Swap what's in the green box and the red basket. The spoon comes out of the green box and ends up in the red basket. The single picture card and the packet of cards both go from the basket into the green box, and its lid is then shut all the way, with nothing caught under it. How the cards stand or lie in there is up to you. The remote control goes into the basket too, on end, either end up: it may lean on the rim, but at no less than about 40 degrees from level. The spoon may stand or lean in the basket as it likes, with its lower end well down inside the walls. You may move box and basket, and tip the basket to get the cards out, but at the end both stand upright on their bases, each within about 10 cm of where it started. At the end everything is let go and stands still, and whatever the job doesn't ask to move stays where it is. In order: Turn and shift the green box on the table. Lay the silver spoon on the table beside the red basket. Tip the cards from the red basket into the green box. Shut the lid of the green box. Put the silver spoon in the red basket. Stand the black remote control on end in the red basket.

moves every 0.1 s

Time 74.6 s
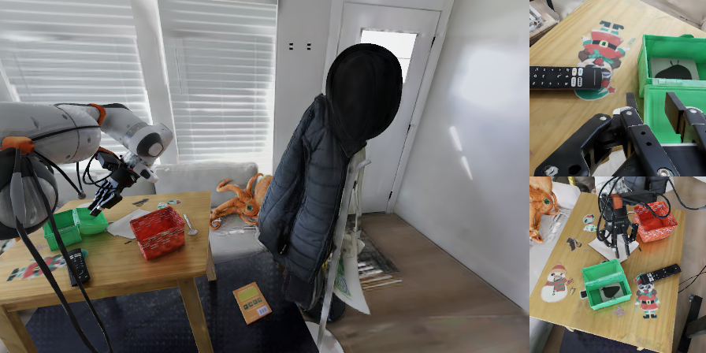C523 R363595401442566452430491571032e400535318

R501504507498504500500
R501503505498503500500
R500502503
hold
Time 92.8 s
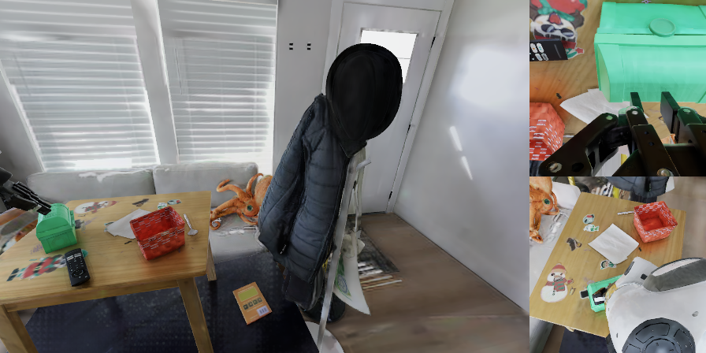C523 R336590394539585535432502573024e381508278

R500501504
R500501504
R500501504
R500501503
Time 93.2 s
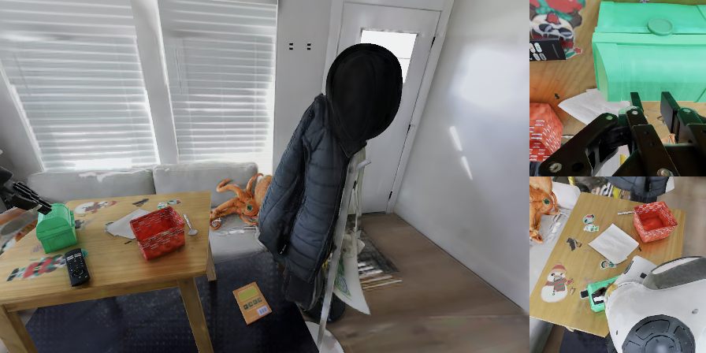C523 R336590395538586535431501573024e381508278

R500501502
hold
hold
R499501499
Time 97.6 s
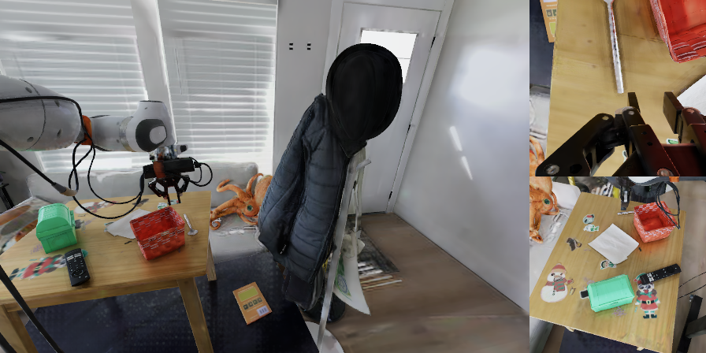C523 R420600427502600505410504457029e401521305

R515502510496495501500
R513502509496495502500
R511502508496496502500
R511502508496496501500
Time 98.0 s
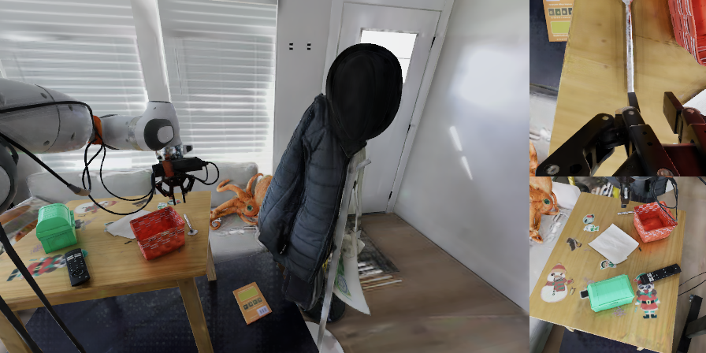C523 R423601428501600503412502452029e402524308

R511502508497496501500
R508502507497497501500
R506501505497499501500
R504500504
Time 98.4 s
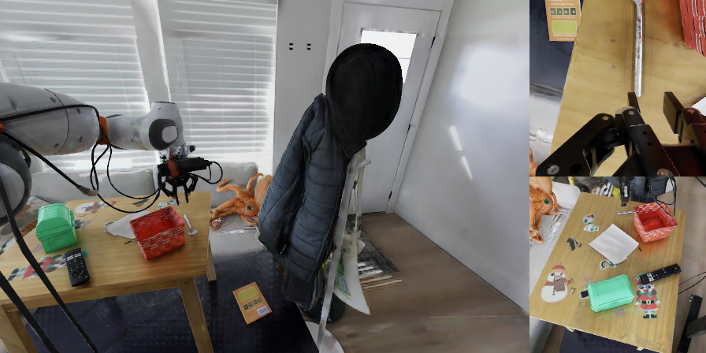C523 R425602429501600501414501450029e403526310

R503499504
R502499503
R502500502
R502500502
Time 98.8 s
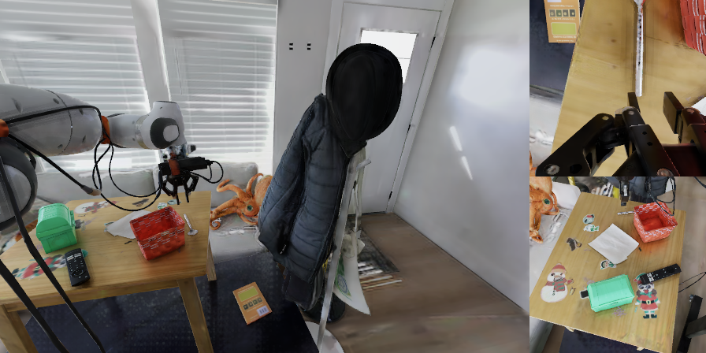C523 R425601430500600500413500450029e403528311

R501500502
hold
hold
hold
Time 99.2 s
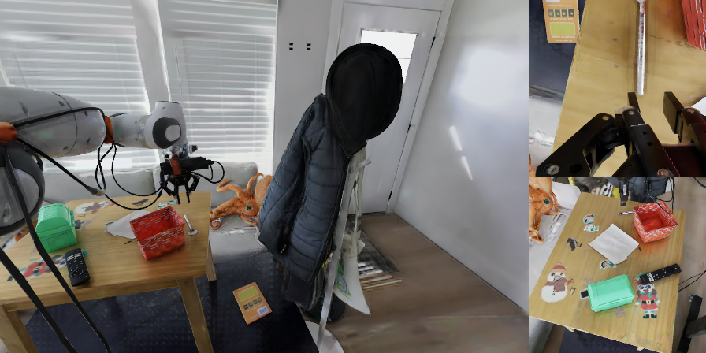C523 R426602430499600499413499450029e404529312

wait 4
R502514497
R504525495500499499500
R504529495
R505531496
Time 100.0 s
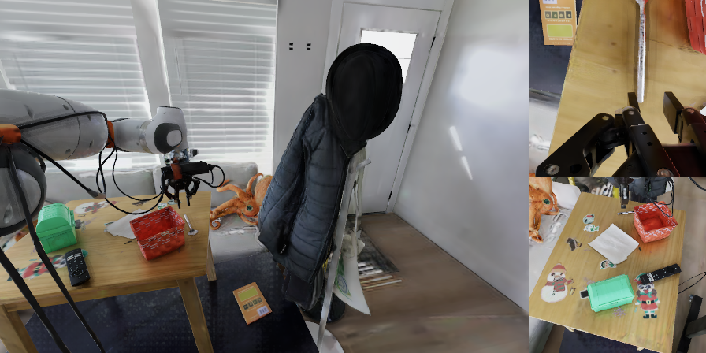C523 R426607429499600498414498450029e404529313

R504528496
R504524496
R504521496
R503517497
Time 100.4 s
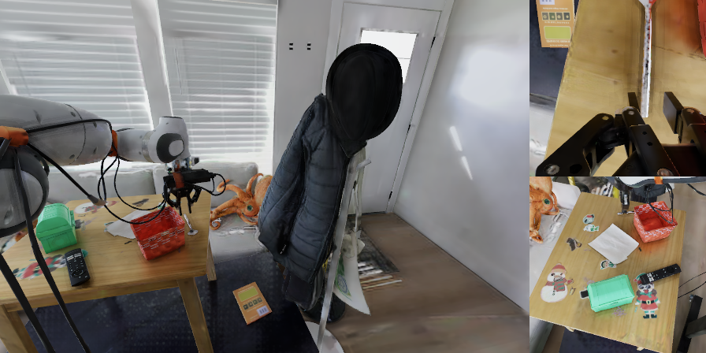C523 R427613429499600498414498450029e405529313

R503513497
R503511498
R503511499
R503512499
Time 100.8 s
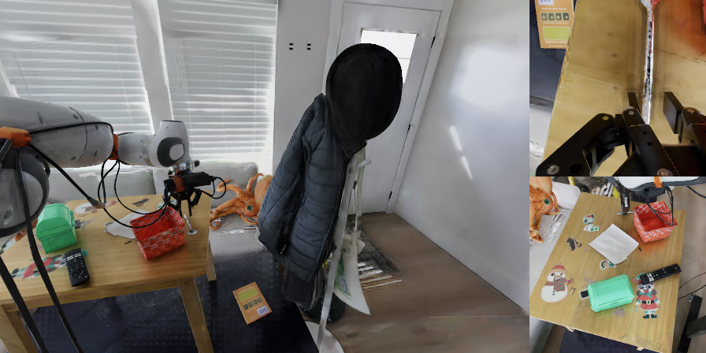C523 R427616428499600498414498450029e405529313

R503513499
R503511499
R503508499
R503505500
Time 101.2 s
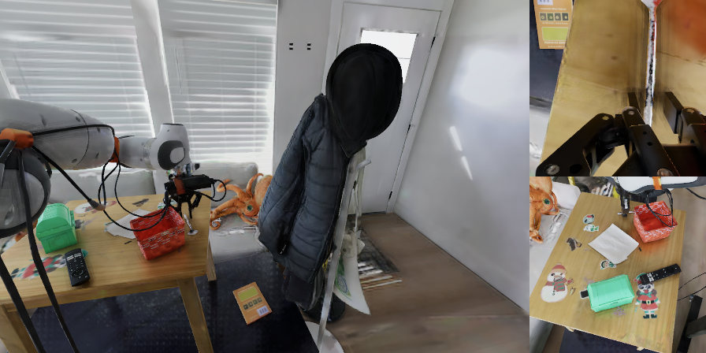C523 R427618428499600498414498450029e405530313

R502504500
R502503499
R502501497501499499471
R501501496501499500471
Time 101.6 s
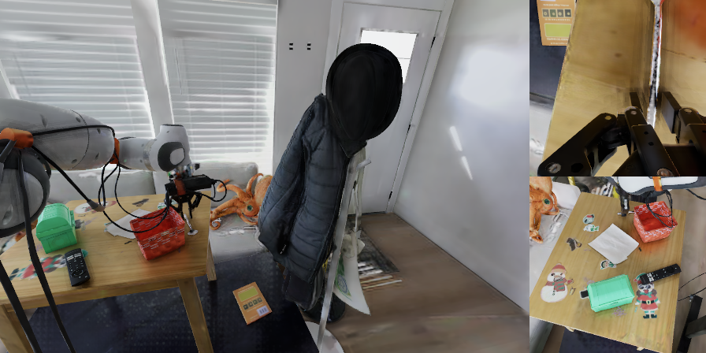C523 R427619429500600500414500449021e405529313

R501502496500499500475
R501502496499500500485
R499502496499500500492
R499502496499500500492
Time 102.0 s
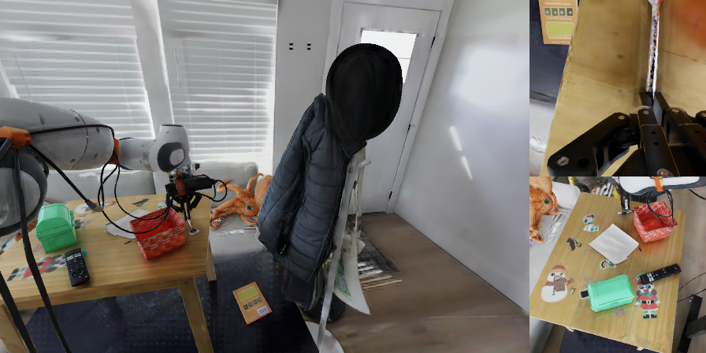C523 R427619429500600501414500449008e405529312

R499502496499500500492
R499502497
R499502498
R499502498
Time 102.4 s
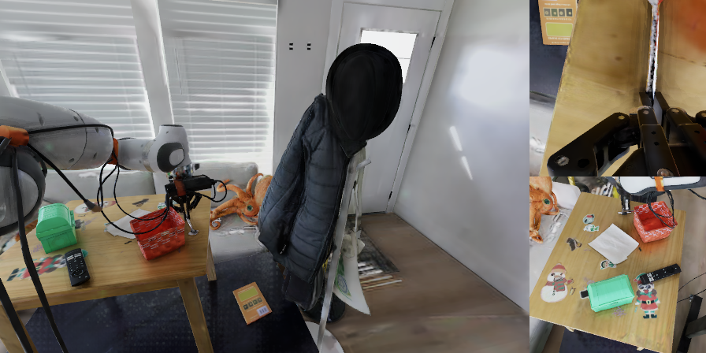C523 R427619428500600501414500449008e405528311

R500502499
R500502499
R500502499
R500502499
R500502499
R500502499
R500502499
R500502499
R500502499
R499483499
R499465499500500501492
R498446498505498504492
R498430500511497508492
R495421499516496513492
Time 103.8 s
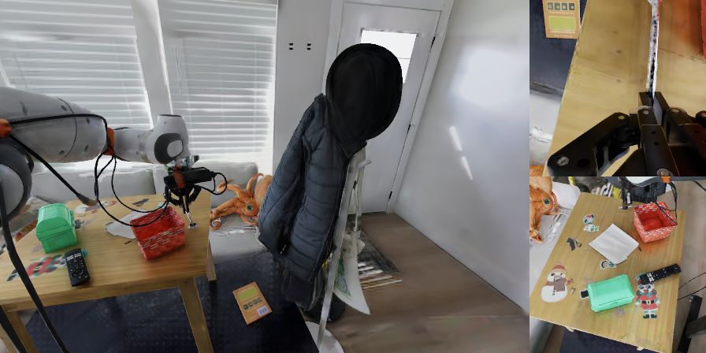C523 R428608428497600506415500447008e405524307

R493421495519495516492
R491423494521494517492
R490426495523494517492
R489429494523494516492
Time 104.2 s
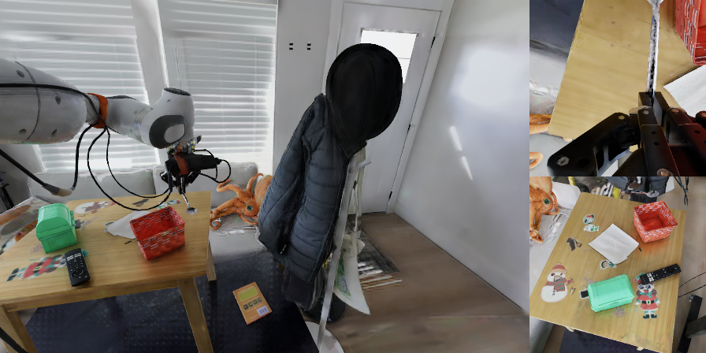C523 R427587426480595523419497442008e406516296

R488431494523494516492
R483441487524494516492
R479449481524494516492
R474466471522495514492
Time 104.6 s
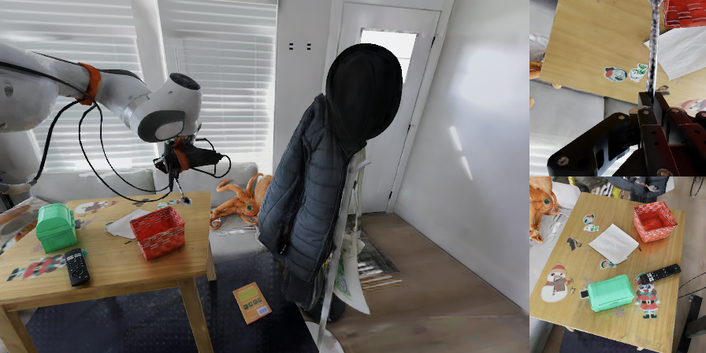C523 R424572422462583540423496436008e404510283

R471478464521496513492
R472485466518497511492
R475498469516497509492
R479508473515498508492
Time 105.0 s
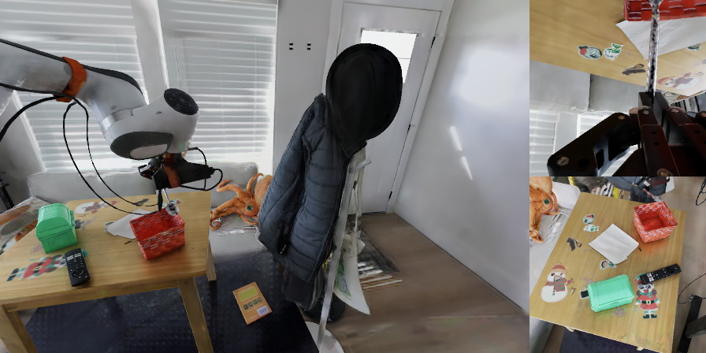C523 R416572412450571550426497432008e400506271

R485518484512499505492
R491525493508500503492
R495527502506500501492
R496524508505500501492
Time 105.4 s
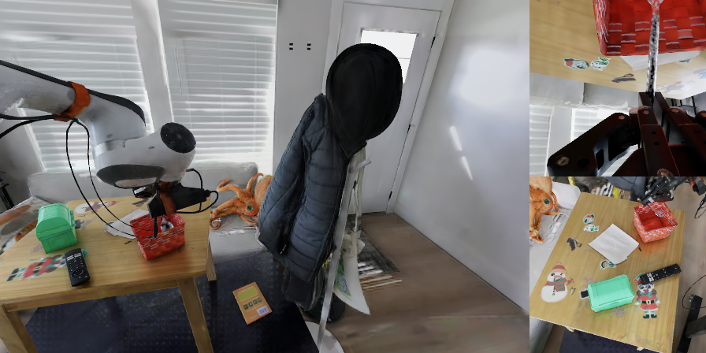C523 R414584406448567553427497431008e399505267

R497513512505500501492
R498510515505501501492
R499507517505501501493
R499506518504501500492
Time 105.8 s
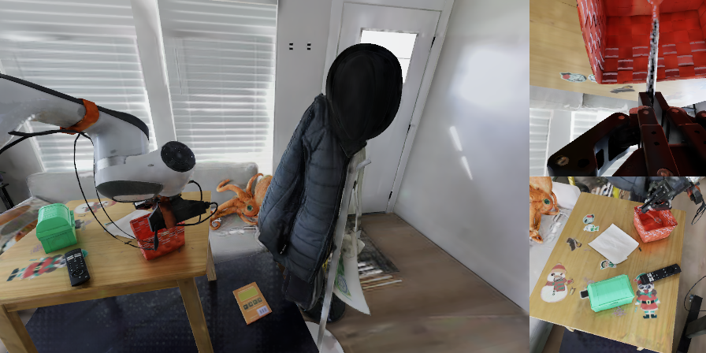C523 R413592405448566553427498432008e399505269

R499504518504500500492
R499499518504500501493
R499496518504501501493
R500495518504501501492
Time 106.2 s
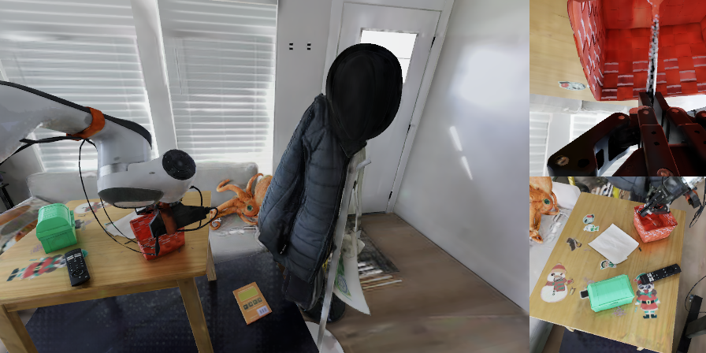C523 R413596405448567553427498431008e400506271

R500495518504501501492
R500496518504500501492
R500499517504500501493
R500500517504500500493
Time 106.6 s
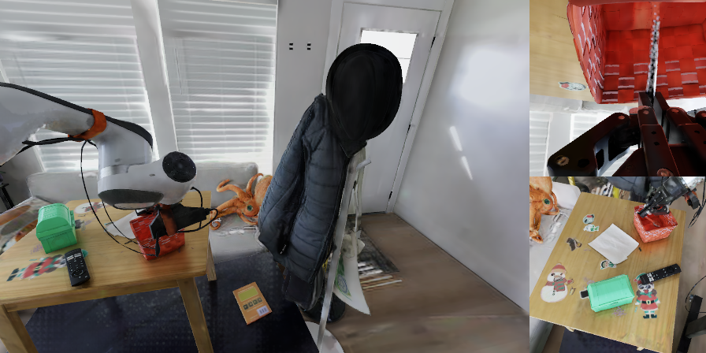C523 R413596405447566554427498431008e400506271

R501499517504501500493
R501498516503501500493
R502497515503501500493
R502496515503500500493
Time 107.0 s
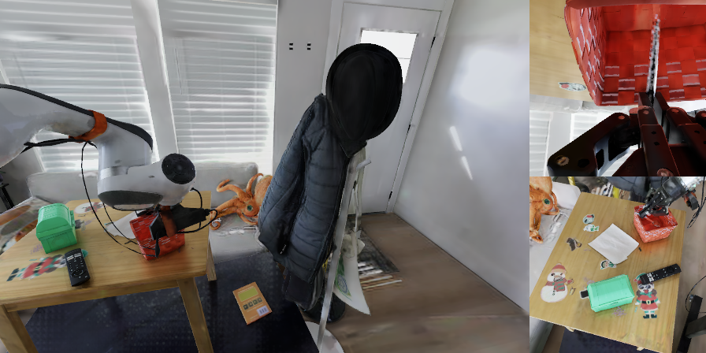C523 R412597406448566554427498431008e400506272

R502496515503500500493
R502496514
R502495513
R501494511
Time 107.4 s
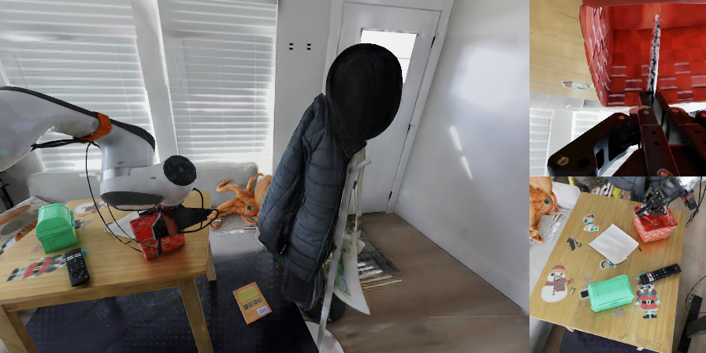C523 R413598408448565555427500432008e400506273

R500494508
R499494504
R498495501
R498497499
